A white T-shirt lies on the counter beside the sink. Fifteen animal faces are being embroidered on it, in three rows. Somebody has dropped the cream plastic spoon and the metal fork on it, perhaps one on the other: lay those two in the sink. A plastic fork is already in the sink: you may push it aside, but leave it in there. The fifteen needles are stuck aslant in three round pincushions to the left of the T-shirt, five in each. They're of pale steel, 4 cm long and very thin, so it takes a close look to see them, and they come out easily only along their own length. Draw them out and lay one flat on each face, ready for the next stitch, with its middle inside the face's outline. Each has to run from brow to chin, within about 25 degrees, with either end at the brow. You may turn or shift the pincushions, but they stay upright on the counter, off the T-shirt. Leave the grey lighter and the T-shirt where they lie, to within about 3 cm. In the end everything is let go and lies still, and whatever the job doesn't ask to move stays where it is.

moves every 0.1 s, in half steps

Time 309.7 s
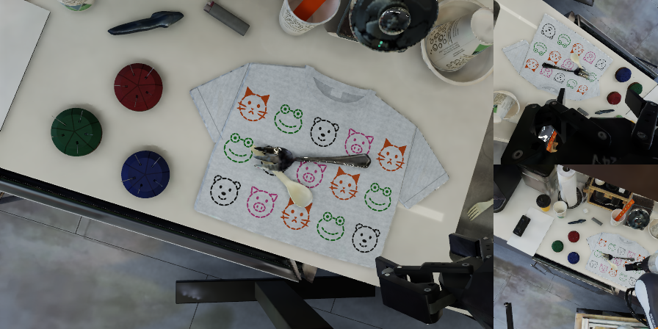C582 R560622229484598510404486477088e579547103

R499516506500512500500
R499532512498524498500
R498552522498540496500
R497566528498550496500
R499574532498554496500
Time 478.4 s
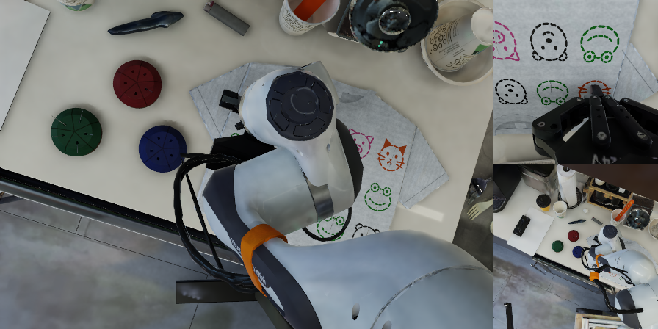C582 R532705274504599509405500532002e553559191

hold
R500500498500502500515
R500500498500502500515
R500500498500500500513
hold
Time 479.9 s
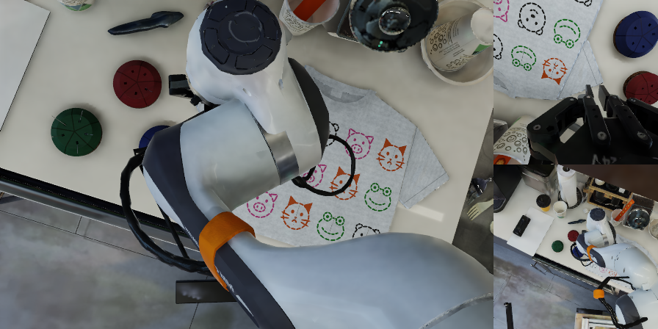C582 R512688279503600500400503493017e553557190

R420500519476444502500
R420508521476442500500
R422510521476442498500
R424508523476442496500
R423506525476442494500
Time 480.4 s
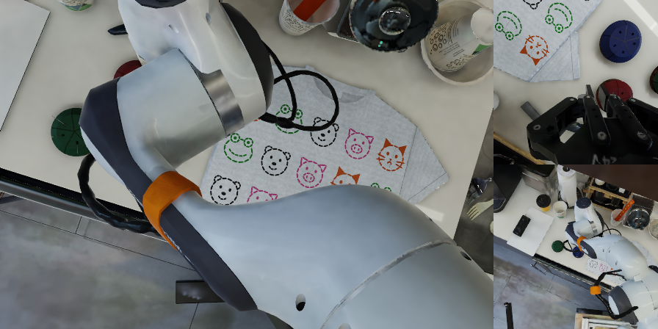C582 R501687281506599490407502463017e549565196

R421504525478440494500
R423504525481442492500
R428506524483448492500
R438506521484456495500
R448504517486464495500
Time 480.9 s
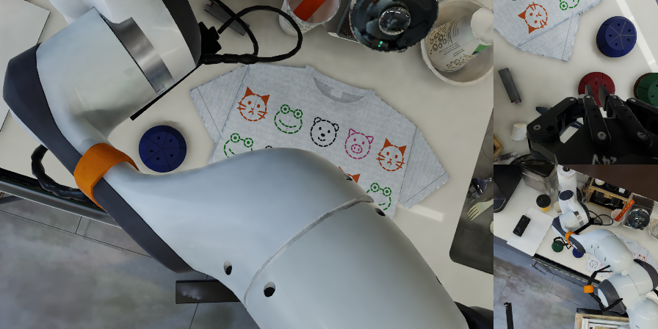C582 R489688285517597484424503435017e540579203

R457502514488468497500
R463500511490472497500
R467500507490476497500
R469498505490478497500
R470498503490478497500
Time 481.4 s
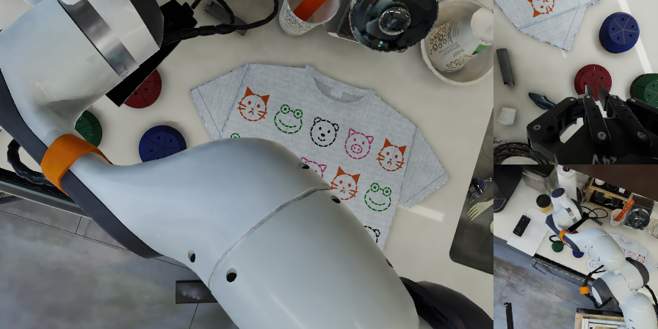C582 R484688287523596483433503425017e536587205

R472498501492482499500
R476498502492484499500
R480498500492486499500
R484498499494488501500
R486498497494490501500
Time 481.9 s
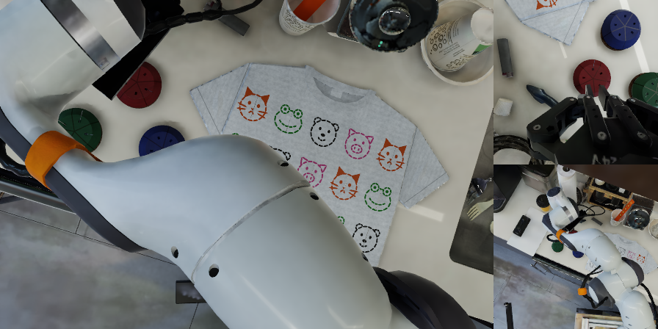C582 R482689288525595483437502422017e533592206

R489496493494492501500
R489496493494492501500
R489496491494492501500
R491496493496494502500
R493498493
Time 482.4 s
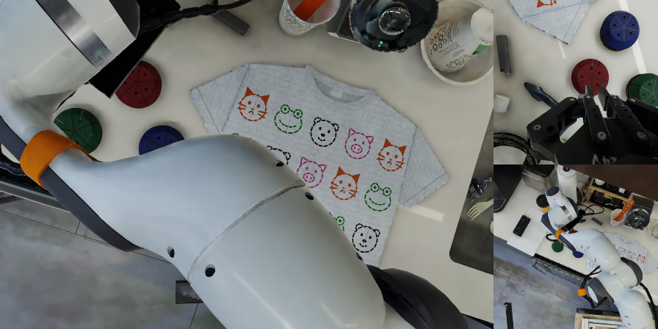C582 R481688288525595482440501420017e533593207

R496500496
hold
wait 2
R515508487
R530518477
R539528469
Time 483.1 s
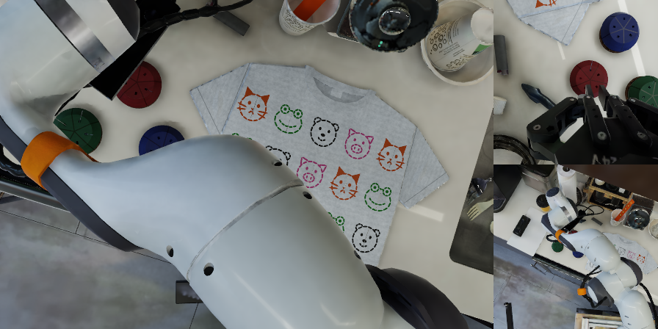C582 R482690287526595481441500420017e533593207

R543530468
R539524469
R535516471
R529510472
R526506476
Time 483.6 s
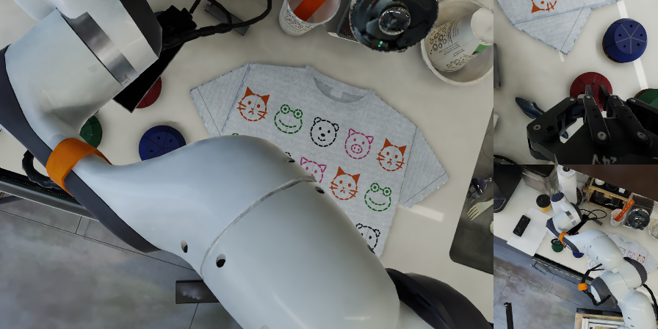C582 R486696283526595480441499419017e535589206

R524506478
R522506480
R522506482
R522504484
R519500488
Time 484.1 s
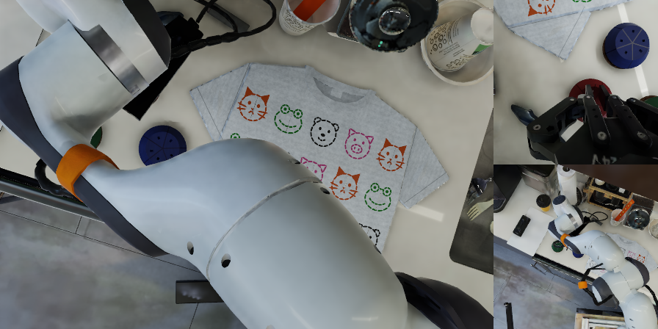C582 R488699281525595480441499419017e537587206

R515496489
R513494491
R511492493
R513494489
R513502485
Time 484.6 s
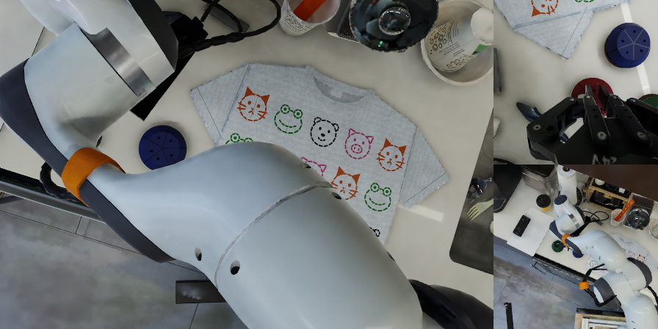C582 R489696282524596483441500419017e538584205

R512510483
R507516485
R503514490
R500508498
hold
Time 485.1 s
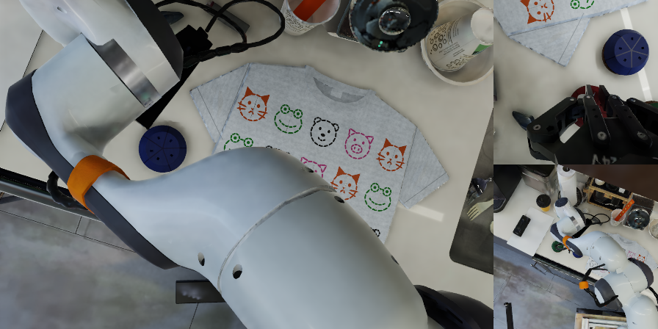C582 R491698279525595482440500420017e538582204

R495498506
R495498506
R495498506
R495498506
R496500504
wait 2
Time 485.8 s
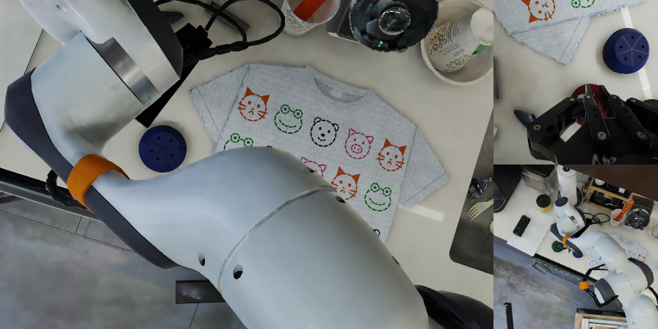C582 R490698280524595482440500420017e538583204

hold
hold
R498504500498500500483
R500504500498500500483
R500504500498500500486
hold
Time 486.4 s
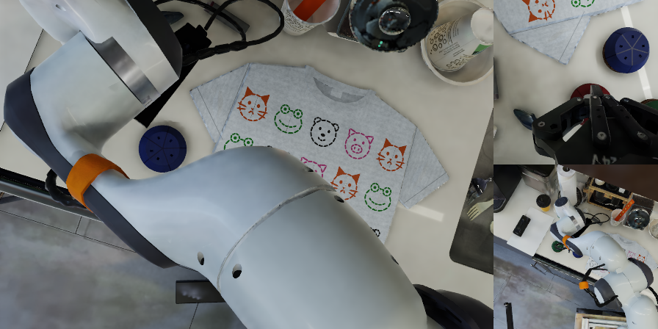C582 R490698280524595482440500420002e538582204

R507494495
R511484489
R518474484
R522464478
R535448471500502500498
R543434466500506502498
R568436462503518506498
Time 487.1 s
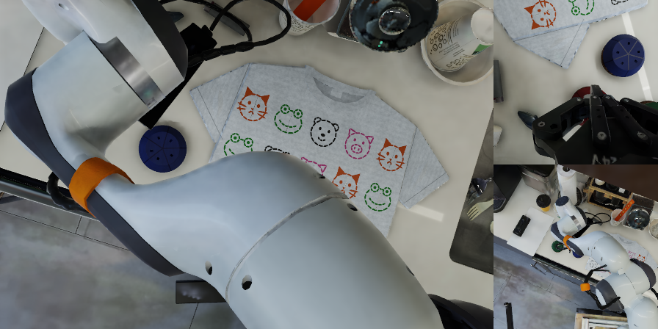C582 R492693279524595482439500421002e540579203

R588444460507528509498
R604464459513536513498
R611480454515540513498
R613492448515542513498
R610496444517542514498
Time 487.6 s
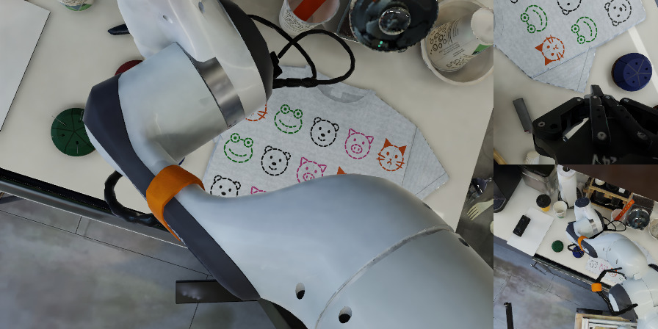C582 R509690277514598483423500437002e550565197

R608498443517542514498
R606496443519542512498
R606496443519544510498
R603496445521544510498
R601496445521542510498
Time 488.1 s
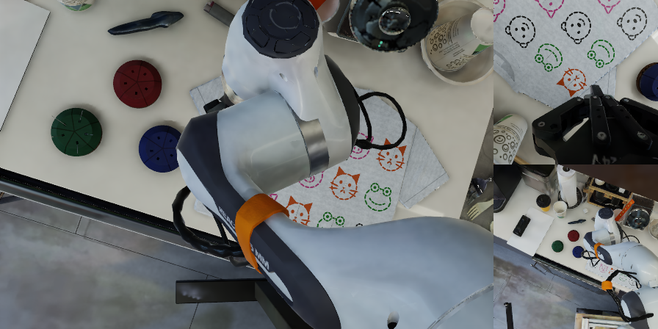C582 R527692273504600491408501460002e558556190

R601496447521542508498
R601496447522542506498
R599496449522542506498
R597496449522542506498
R597496449522542506498
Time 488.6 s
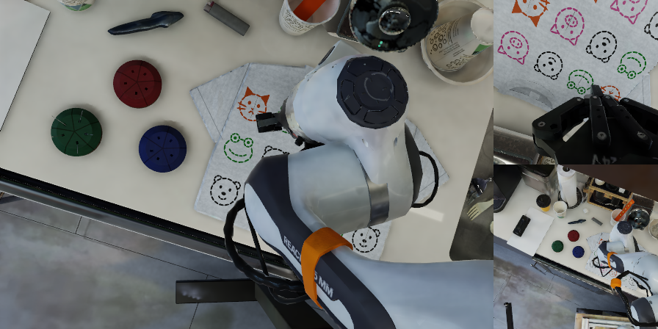C582 R546695269501600503401501485002e564551184

R597496449522542504498
R597496450522542502498
R597496450522542502498
R595496450522542500498
R591500452520540498498
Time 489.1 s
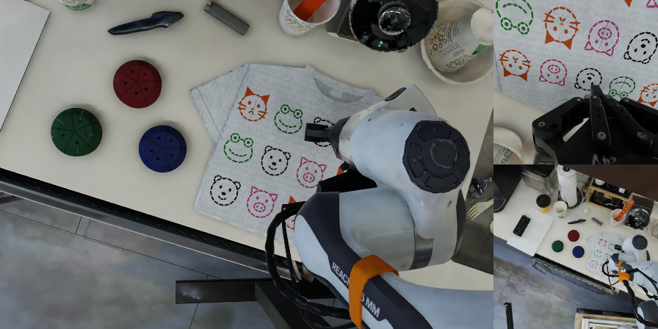C582 R563697265502599514401501511002e567548181

R578500455518534498498
R556500459516526499498
R535506465512518501498
R521514470510512501498
R514518473508508501498
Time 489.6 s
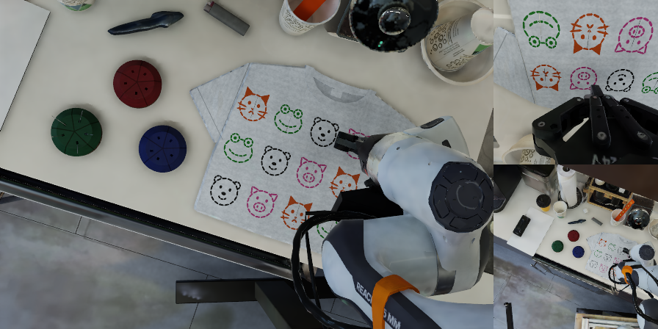C582 R576699261508597521404501529002e568548181

R512522477506506501498
R510522479506504501498
R508520481504504500498
R506514480
R504514482
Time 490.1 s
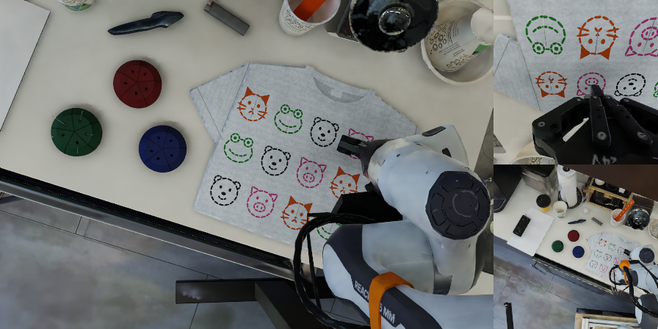C582 R579703260509597522405501532002e567550184

R501514484
R501516484
R499512486
R499508486
R499502488
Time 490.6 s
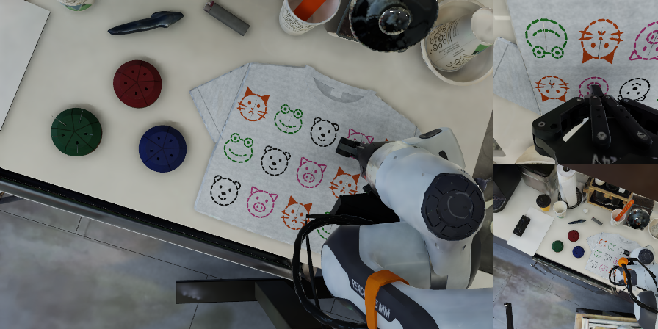C582 R579705260509597522405502532002e567551186

R499500488
R499498490
R499498490
R497500488
R497500488
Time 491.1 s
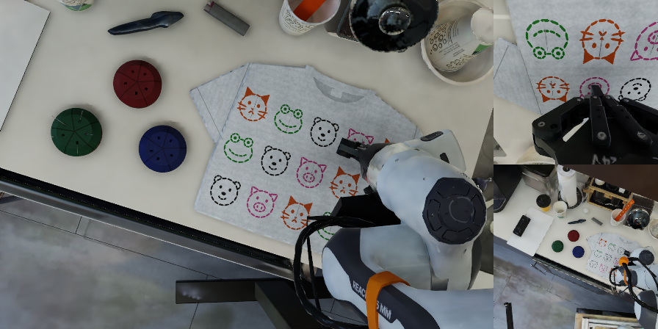C582 R579705259509597523405501532002e567552186

R497498490
R497496494
R496496496
R498496496
R498496498
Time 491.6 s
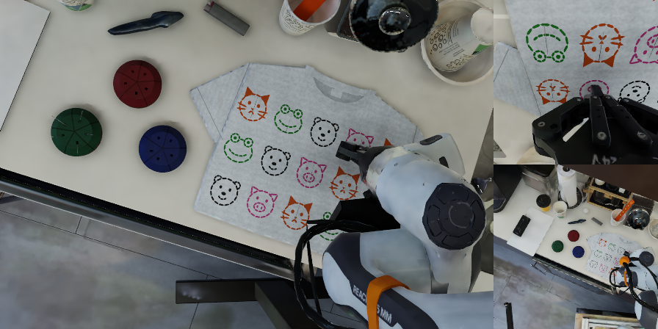C582 R579705258508597523405500532002e568551186

R498496498
hold
hold
hold
hold
